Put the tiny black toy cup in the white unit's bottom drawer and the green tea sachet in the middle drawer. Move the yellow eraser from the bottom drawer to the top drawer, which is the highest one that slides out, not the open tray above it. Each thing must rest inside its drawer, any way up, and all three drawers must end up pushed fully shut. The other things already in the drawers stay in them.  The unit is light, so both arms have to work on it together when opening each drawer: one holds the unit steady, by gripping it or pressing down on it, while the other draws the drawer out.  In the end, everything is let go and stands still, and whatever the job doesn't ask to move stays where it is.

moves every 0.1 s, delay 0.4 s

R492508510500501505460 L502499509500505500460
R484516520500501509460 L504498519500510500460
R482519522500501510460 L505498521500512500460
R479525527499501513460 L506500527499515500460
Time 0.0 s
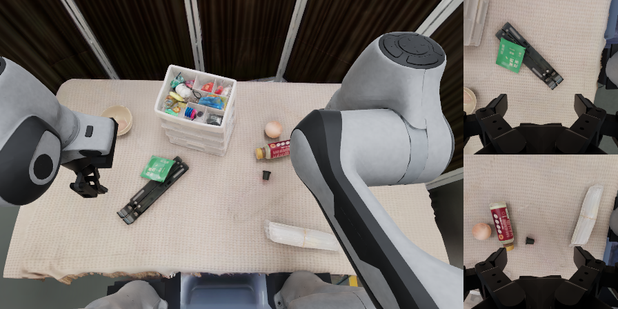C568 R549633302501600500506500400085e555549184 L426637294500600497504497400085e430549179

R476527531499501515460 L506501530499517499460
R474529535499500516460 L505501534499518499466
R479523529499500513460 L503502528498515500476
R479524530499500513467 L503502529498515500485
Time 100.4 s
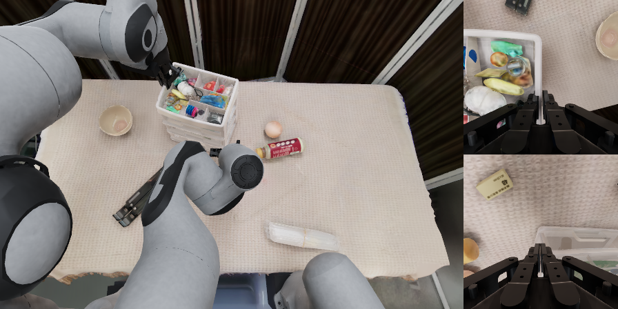C568 R497687328487588547402482506001e496566212 L450652368500600499405501532005e433553255

R530497499491482499499 L499509498
R531498504492481499499e539480528 L499509498
R531499507493481500499e537483530 L499509498
R529498513494480501499 L499509498
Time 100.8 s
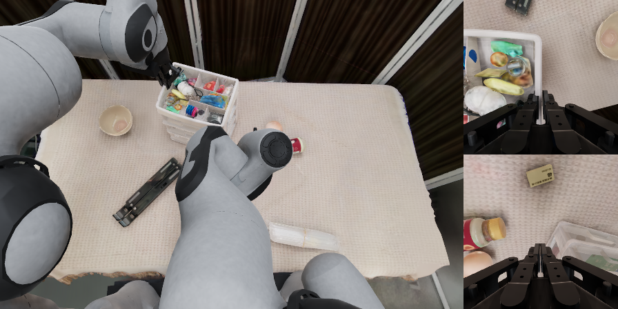C568 R509681329485591538401487491001e509555219 L450652368500600499405501532005e433553255

R527497518495480503499 L499509498
R523497519495481504499 L499509498
R521496522496480505499 L499509498
R518496524497478505499 L499509498
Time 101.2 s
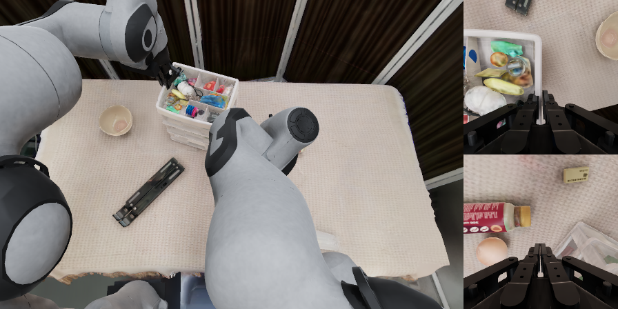C568 R520678333483593531404491474001e515551225 L450652368500600499405501532005e433553255

R512496521498480505499 L499509498
R510494524499478506499 L499509498
R509493527500476507499 L499509498
R504495519500481506499 L499509498
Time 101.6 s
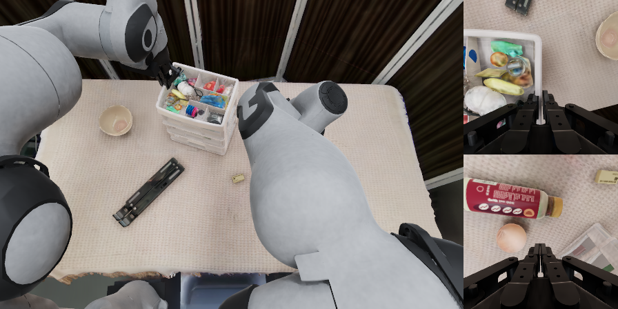C568 R531676341478594525410491457001e521550235 L450652368500600499405501532005e433553255

R504494520501481506499 L499509498
R502495520502479506499 L499509498
R496496520503476507499 L499509498
R493496521504475508499 L499509498
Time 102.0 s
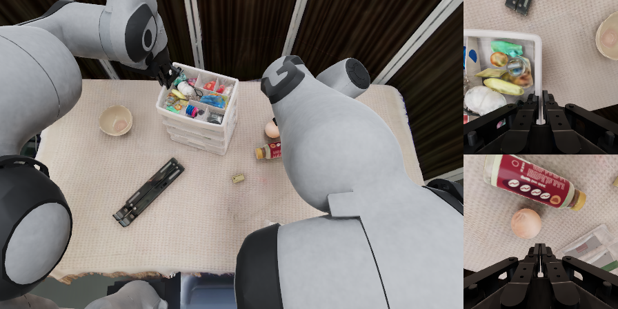C568 R537673351469593521421487440001e526551245 L450652368500600499405501532005e433553255

R485496518506476509499 L499509498
R478496515507477511499e508509522 L499509498
R468497508509478512499e510505515 L499509498
R462496503510479513499 L499509498
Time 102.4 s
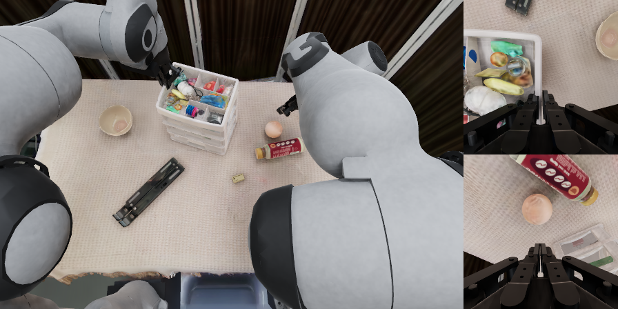C568 R539670358458589517437484424001e529553253 L450652368500600499405501532005e433553255

R455494496511481514499 L499509498
R451493490510483514499 L499509498
R459494489508487511499 L499509498
R462494487507490510499 L499509498
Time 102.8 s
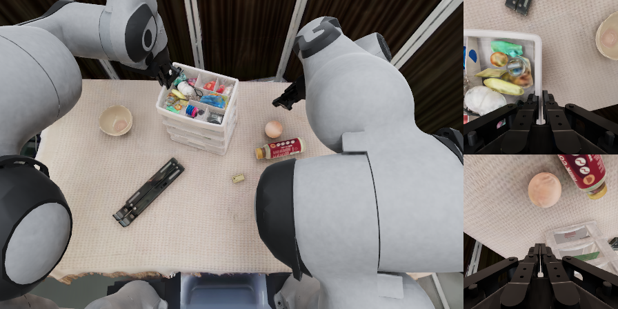C568 R534669363445582513458486410001e531556259 L450652368500600499405501532005e433553255

R467494485506492509499 L499509498
R470494484505493509499 L499509498
R473494482504494508499 L499509498
R477494482503495507499 L499509498
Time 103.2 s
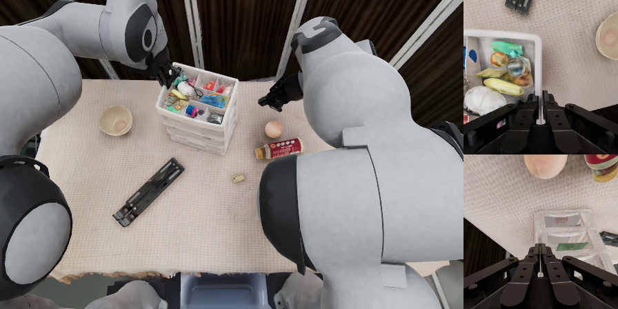C568 R523668363433574512475493403001e532556261 L450652368500600499405501532005e433553255

R480494483502496506499 L499509498
R482493483501496506499 L499509498
R483493483501497506499 L499509498
R484493483501497506499 L499509498
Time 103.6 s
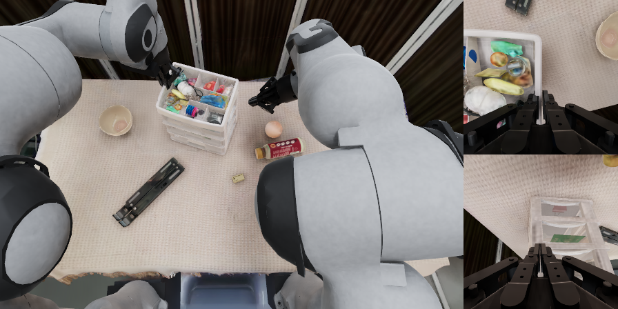C568 R515667362428568511482498402001e531557261 L450652368500600499405501532005e433553255

R484494483501497505499 L499509498
R486494483501498505499 L499509498
R488494484500499504499 L499509498
R491494485499499503499 L499509498
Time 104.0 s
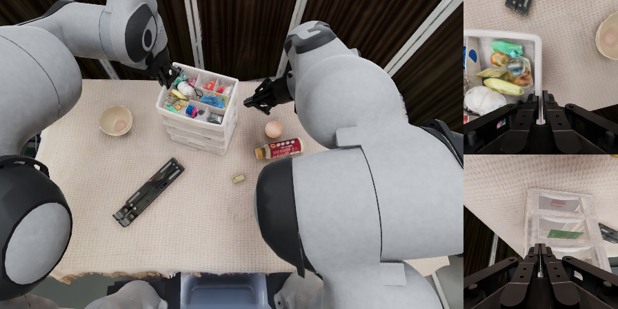C568 R511667362425565511486500401001e531557261 L450652368500600499405501532005e433553255

R492493485499499503499 L499509498
R493493485499499503499 L499509498
R493493485499499503499 L499509498
R494494487 L499509498
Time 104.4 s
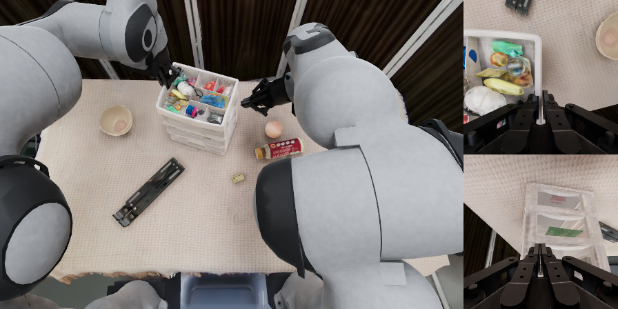C568 R509667361424564510488502401001e531557261 L450652368500600499405501532005e433553255

R496495490 L499509498
R499497494 L499509498
R501499497 L499509498
R502502499 L499509498
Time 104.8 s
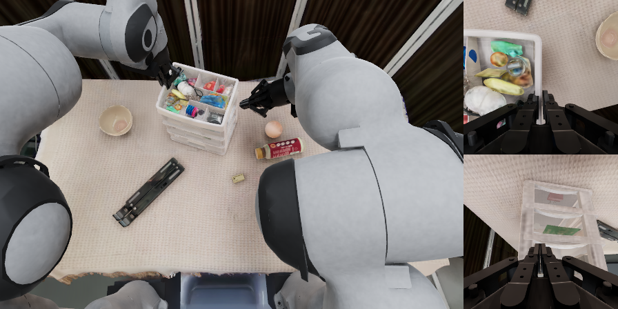C568 R508667359422562510488501401001e532556260 L450652368500600499405501532005e433553255

R502503501 L499509498
R502503502 L499509498
R501503503 L499509498
R501503503 L499509498
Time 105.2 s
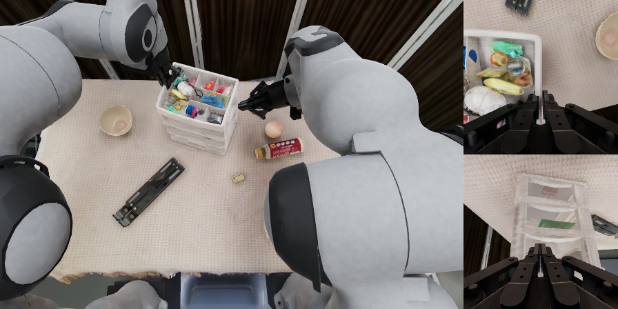C568 R507665357421560509489501401001e534554258 L450652368500600499405501532005e433553255

R501502503 L499509498
R500502502 L499509498
R500502502 L499509498
R500501502 L499509498
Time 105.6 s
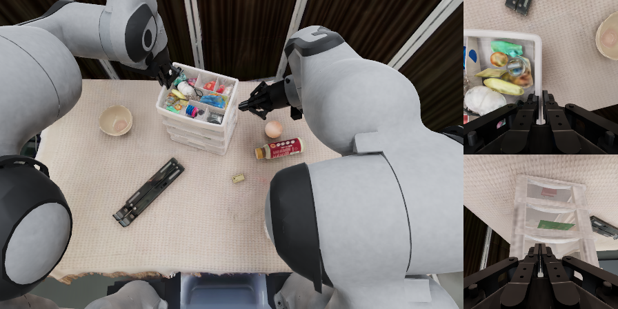C568 R507665357421561509489501401001e534554258 L450652368500600499405501532005e433553255

R495502504 L499509498
R489502505 L499509498
R487502506 L499509498
R486502507 L499509498
R487502508 L499509498
R488502508 L499509498
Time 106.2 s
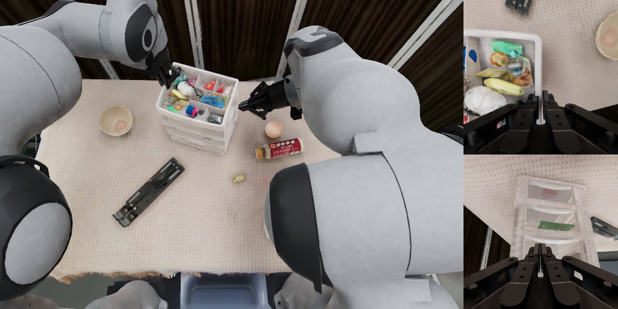C568 R507665357422561509489501401001e534554258 L450652368500600499405501532005e433553255

R491502508498503500499 L499509498
R493501507498503500499 L499509498
R495501507498503500499 L499509498
R496501507499503500499 L499509498
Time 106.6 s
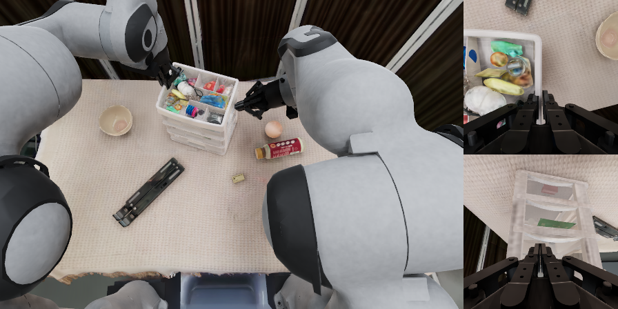C568 R504665357422562508491502400001e533555258 L450652368500600499405501532005e433553255

R494501499499503500499 L499509498
R491501492499503500499 L499509498
R490501484 L499509498
R488500477 L499509498
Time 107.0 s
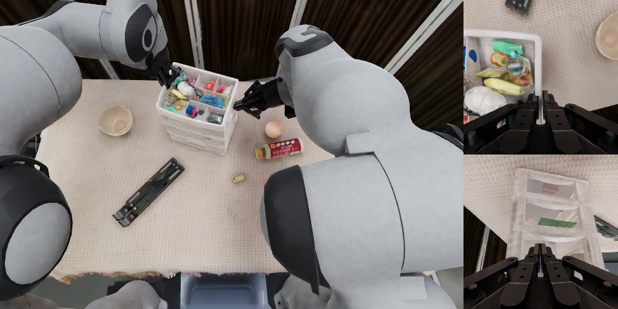C568 R503665357422562508491501400001e532555258 L450652368500600499405501532005e433553255

R486498471498502502499 L499509498
R486497468499502503499 L499509498
R485496467499501503499 L499509498
R486496467 L499509498
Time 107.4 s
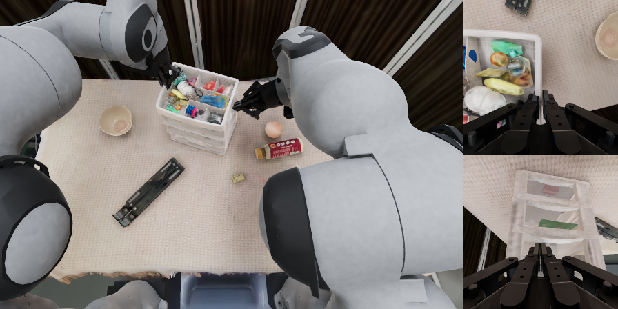C568 R503666357423563509490502401001e532554258 L450652368500600500405500532005e433553255

R488496474 L499509498
R490496481 L499509498
R505496483 L499509498
R520496484 L499509498
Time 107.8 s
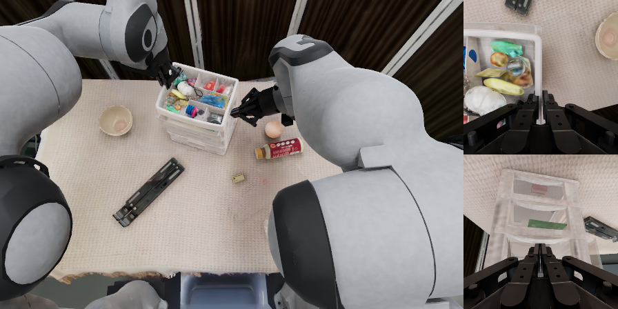C568 R500667351423564509489501401001e534552254 L450652368500600500405500532005e433553255

R529495484 L499509498
R533494483 L499509498
R518492472501496503499 L499509498
R501491460501492504499 L499509498
